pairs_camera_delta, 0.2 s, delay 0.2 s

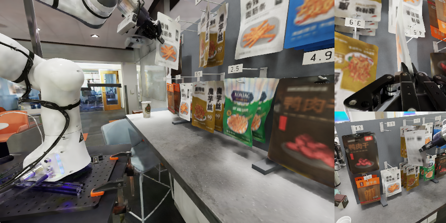R -30 -342 655, 64 45 62, -64 -13 75, 7. Camera 291, -3 -98 -19

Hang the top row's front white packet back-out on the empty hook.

position x=+4 y=-20 z=+59 rotation rx=+1.4 ry=-16.0 rz=-5.1 grip=-1
